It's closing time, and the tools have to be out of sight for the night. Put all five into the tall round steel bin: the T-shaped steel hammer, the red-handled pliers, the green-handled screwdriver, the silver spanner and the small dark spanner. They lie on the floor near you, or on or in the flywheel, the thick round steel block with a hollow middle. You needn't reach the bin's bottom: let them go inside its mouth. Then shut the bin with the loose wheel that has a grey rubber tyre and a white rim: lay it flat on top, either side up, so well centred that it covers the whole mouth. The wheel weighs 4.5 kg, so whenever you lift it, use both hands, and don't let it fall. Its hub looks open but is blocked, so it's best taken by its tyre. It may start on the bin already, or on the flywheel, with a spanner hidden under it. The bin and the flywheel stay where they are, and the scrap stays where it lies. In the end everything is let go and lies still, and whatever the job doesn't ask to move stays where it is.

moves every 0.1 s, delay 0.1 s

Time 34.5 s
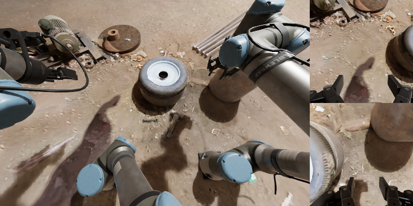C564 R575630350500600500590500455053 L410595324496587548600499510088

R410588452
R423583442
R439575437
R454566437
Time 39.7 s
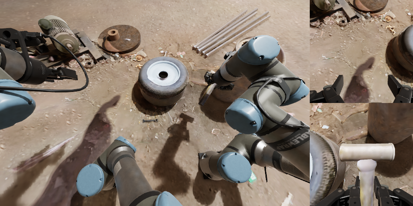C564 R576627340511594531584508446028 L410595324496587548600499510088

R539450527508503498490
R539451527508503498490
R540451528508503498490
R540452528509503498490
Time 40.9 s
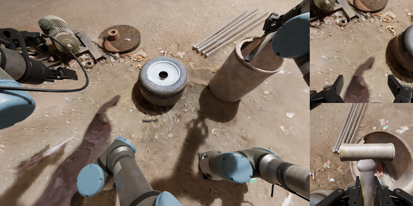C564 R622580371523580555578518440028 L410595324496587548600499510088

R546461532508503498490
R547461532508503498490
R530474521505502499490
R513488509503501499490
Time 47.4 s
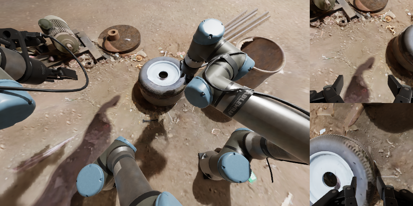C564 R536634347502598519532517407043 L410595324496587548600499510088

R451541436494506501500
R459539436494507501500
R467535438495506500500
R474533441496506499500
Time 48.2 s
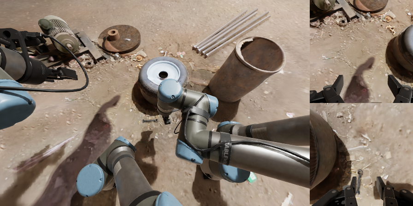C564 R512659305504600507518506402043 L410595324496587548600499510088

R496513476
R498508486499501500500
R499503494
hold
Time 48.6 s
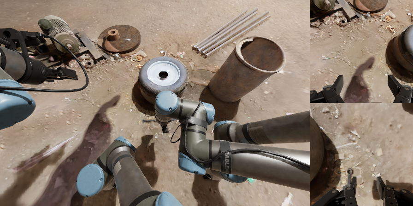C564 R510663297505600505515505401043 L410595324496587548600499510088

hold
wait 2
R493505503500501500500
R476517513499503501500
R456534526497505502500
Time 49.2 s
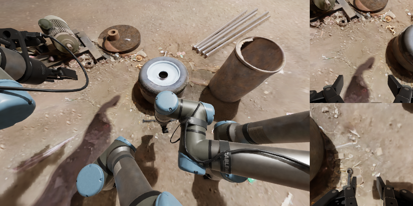C564 R509664298504600505515504401043 L410595324496587548600499510088

R447548536496506503500
R452553537496505504500
R468542528497504503500
R485522514
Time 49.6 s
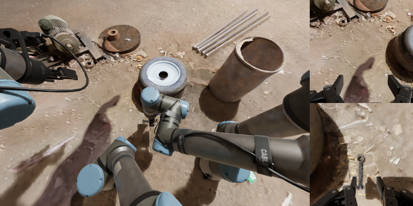C564 R492680309501600501508501400043 L410595324496587548600499510088

R496506504
hold
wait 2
R498514501
R498538501
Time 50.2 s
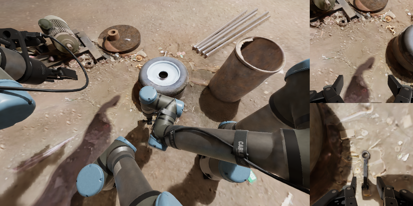C564 R490683311500600500507500400043 L410595324496587548600499510088

R500549500500501500500
R502533499
R502511500
hold
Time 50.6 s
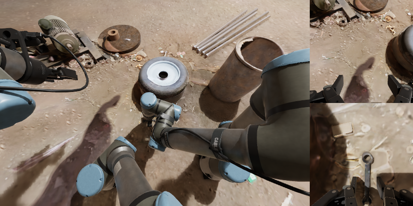C564 R490696311500600500506500400043 L410595324496587548600499510088

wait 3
R500501499
R500501499
R500502500
hold
R500502500
hold
hold
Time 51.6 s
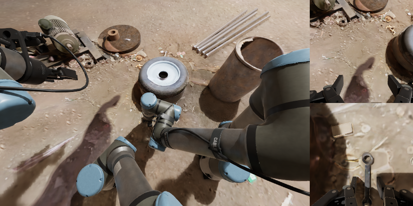C564 R490696311500600500506500400043 L410595324496587548600499510088

R500501500
R500502500
hold
R500500500
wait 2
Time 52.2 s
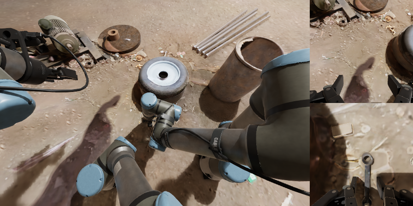C564 R490696311500600500506500400043 L410595324496587548600499510088

R499499500
R498500501
R498500501
R499497500
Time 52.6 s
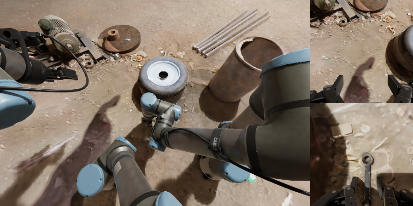C564 R490696311500600500506500400043 L410595324496587548600499510088

R499495500
R499496500
R499497500
hold
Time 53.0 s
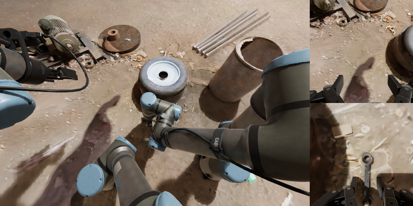C564 R490696311500600500506500400043 L410595324496587548600499510088

hold
R499499500501500501460
R499499500501500501460
R500499500501500501460
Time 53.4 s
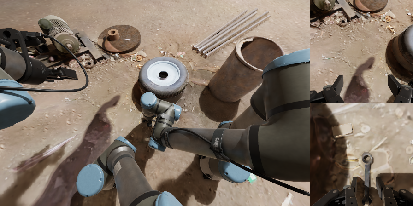C564 R490696311500600500506500400033 L410595324496587548600499510088

R500499500500500500475
R500500500500500500489
R500500500500500500490
R500500501500500500490
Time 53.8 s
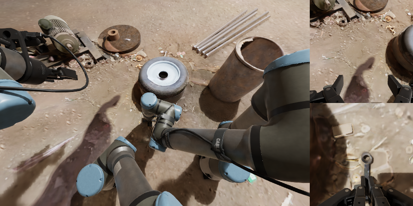C564 R490695311499600500506500400010 L410595324496587548600499510088

R501501500500500500490
hold
hold
hold
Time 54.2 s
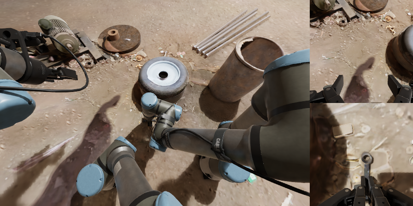C564 R490695312499600500506500400010 L410595324496587548600499510088

hold
R500488500
R500476500
R499452501
R499440501
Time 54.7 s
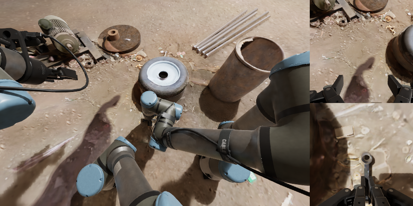C564 R490690311500600500506500400010 L410595324496587548600499510088

R508433505
R519437509501501500490
R534445515502501499490
R541450519503501499490
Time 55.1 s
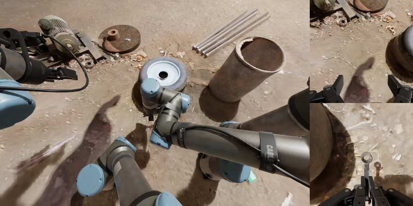C564 R494668313500600501505501400010 L410595324496587548600499510088

R548455522503501499490
R548455522503501500490
R548456522503502499490
R548456522503501499490
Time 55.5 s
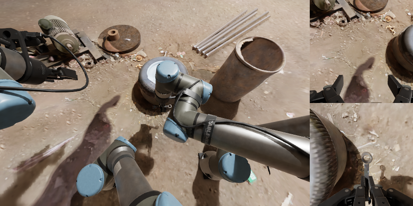C564 R511652321501600504504504400010 L410595324496587548600499510088

R548456522503502499490
R549456522503501500490
R548457522503502500490
R548457522503501499490
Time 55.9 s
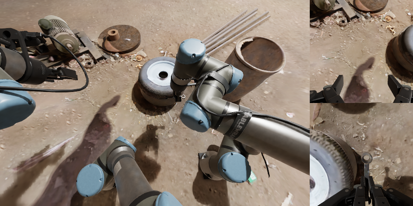C564 R528637328503600507502507400010 L410595324496587548600499510088

R548456522503501499490
R549456522504501499490
R549456522504501499490
R549457521503502499490
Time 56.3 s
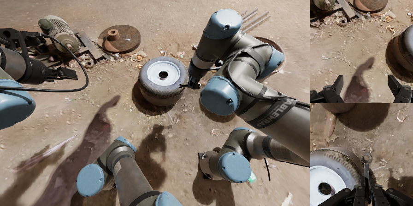C564 R545621336504599511501511401010 L410595324496587548600499510088

R548456521503501499490
R549457521503502499490
R549457522503501499490
R549457522503502499490
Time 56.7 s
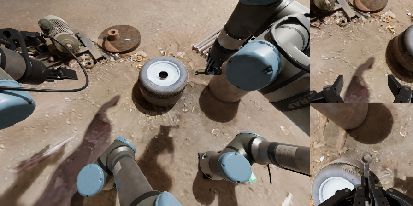C564 R562606344506599515499515401010 L410595324496587548600499510088

R549457522503501499490
R548458521503501499490
R531473514
R513488506
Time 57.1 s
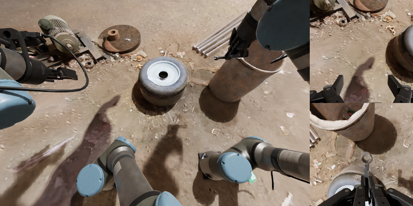C564 R579591351507598518498518402010 L410595324496587548600499510088

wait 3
R505501504
R520502515
R542505529
R564507540499500500490
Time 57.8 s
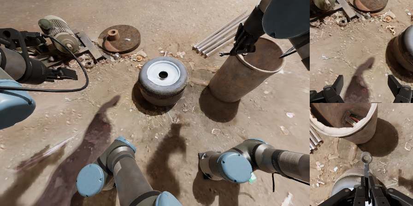C564 R585590355507598518498519402010 L410595324496587548600499510088

R581511543
R592513541
R594515532501500499490
R583514522
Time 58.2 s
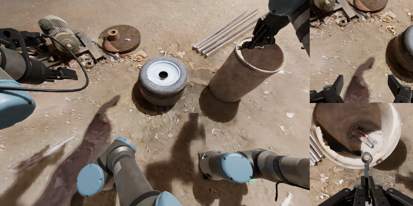C564 R614594370507598518498518402010 L410595324496587548600499510088

R557510512
R527504505
R507501502
hold
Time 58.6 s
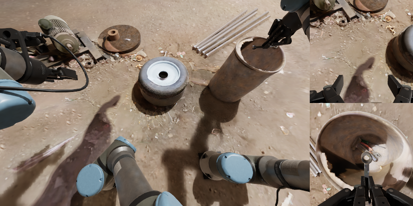C564 R632597374508598518498518402010 L410595324496587548600499510088

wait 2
R508517505496500501490
R526556515489500504490
R544593519483500507490
R543591515484500508490
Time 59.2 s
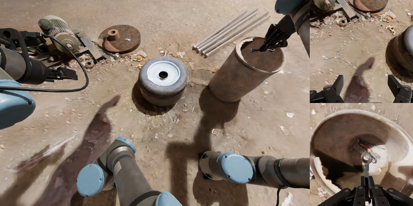C564 R637608377505599510498511401010 L410595324496587548600499510088

R524550506492500505490
R506514501
hold
hold
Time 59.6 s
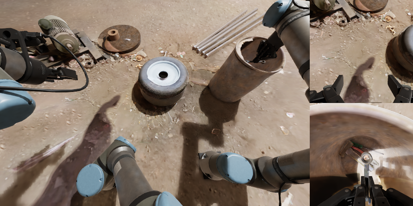C564 R646626380500600500498500400010 L410595324496587548600499510088

hold
hold
R500499500500500499540
R500499500500500499540
R500498500500500500540
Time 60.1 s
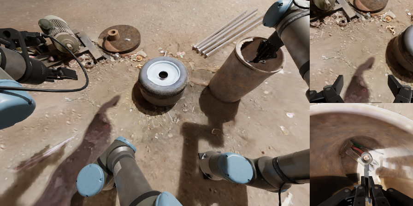C564 R646626380500600500498500400016 L410595324496587548600499510088

R500498500500500500540
R495489498502500499540
R491481496503500498540
R481463492507500497531
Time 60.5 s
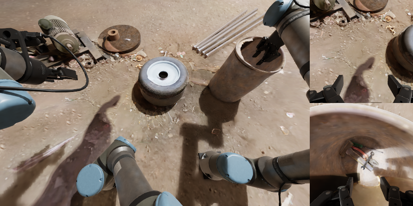C564 R645624379501600501498501400062 L410595324496587548600499510088

R475452491509501496519
R464447489507504497507
R458452489502508499500
R451459489498512502500
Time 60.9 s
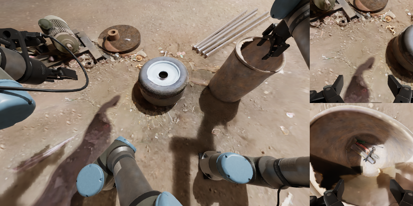C564 R635608376504599510495510401088 L410595324496587548600499510088

R448461490496513502500
R446463491496514503500
R445464491495514503500
R446465490496514503500
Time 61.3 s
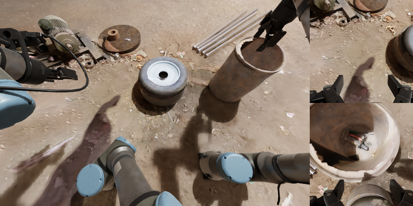C564 R616594372503600505479505402088 L410595324496587548600499510088

R445464490496514503500
R465478494497509502500
R485490498498504501500
hold
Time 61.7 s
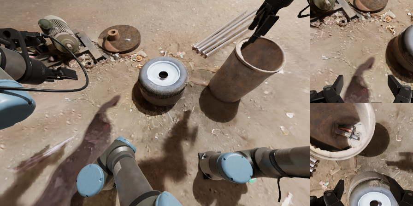C564 R600583369500600500465500406088 L410595324496587548600499510088

hold
R497507503
R490522509
R478544516
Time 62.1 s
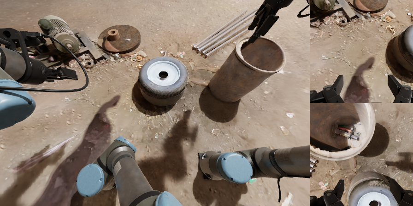C564 R599584370499600500465500406088 L410595324496587548600499510088

R467565519
R459583517
R454596510
R453604501
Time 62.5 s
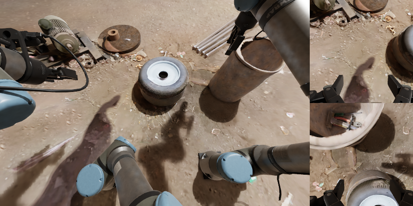C564 R588608375499600500465500406088 L410595324496587548600499510088

R454605490
R460600480
R466590473
R475576470
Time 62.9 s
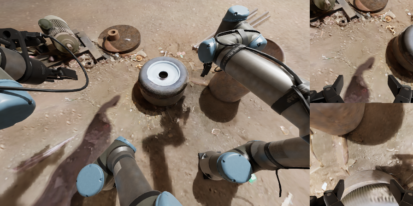C564 R572645372500600499465499406088 L410595324496587548600499510088

R482557474
R490536482
R496515492
R499504498
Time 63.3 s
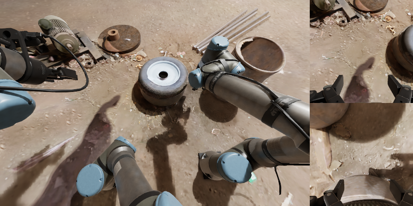C564 R566664363499600500465499406088 L410595324496587548600499510088

hold
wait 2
R492501503
R477503509
R470504511
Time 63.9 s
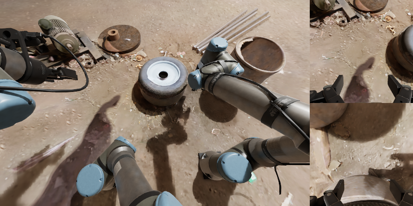C564 R564665363500600500465499406088 L410595324496587548600499510088

R480503508
R494502503
hold
hold
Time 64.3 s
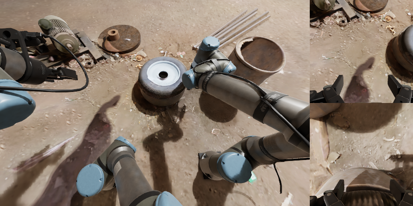C564 R558665366500600500465500406088 L410595324496587548600499510088

hold
R500500500
R499499500
R498499501
R498499501
hold
R499500500
R498500500
R498499500
hold
R499499500
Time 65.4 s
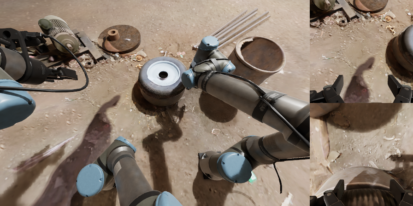C564 R557665366500600500465499406088 L410595324496587548600499510088

R498499501
R498499501
hold
R499500500
hold
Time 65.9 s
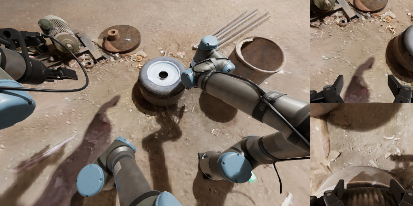C564 R556665366500600500465500406088 L410595324496587548600499510088

R498500500
R498499501
R498499501
hold
R499500500
R498500500
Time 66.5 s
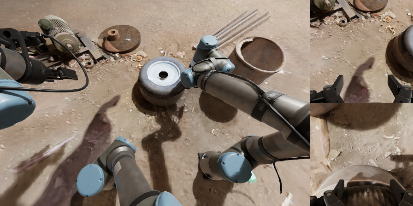C564 R556665367500600500465500406088 L410595324496587548600499510088

R498499500
R499499501
R500500500
hold
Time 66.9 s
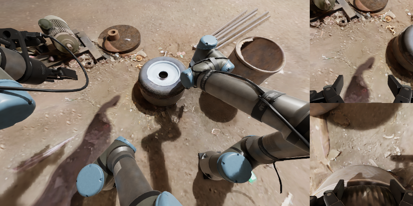C564 R556665367500600499465499406088 L410595324496587548600499510088

R501500499
hold
R500499500
R499498501
R498497501
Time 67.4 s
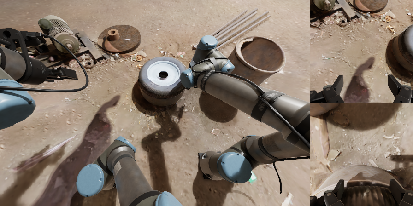C564 R556665366500600499465499406088 L410595324496587548600499510088

R498498500
R498498500
R497498501
R497498501
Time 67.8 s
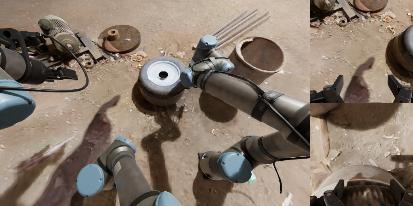C564 R556664366500600499465499406087 L410595324496587548600499510088

R496498502
R496498502
R497498502
R498498501
